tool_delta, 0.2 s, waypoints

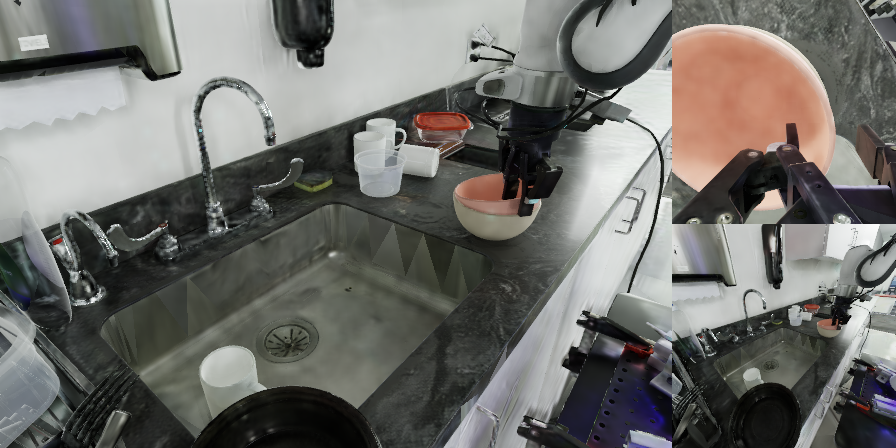R 285 323 639, -1 100 5, 16 5 -99, 44. Camera 566, -2 49 87, 100 3 0

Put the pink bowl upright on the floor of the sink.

R502501501500500502501
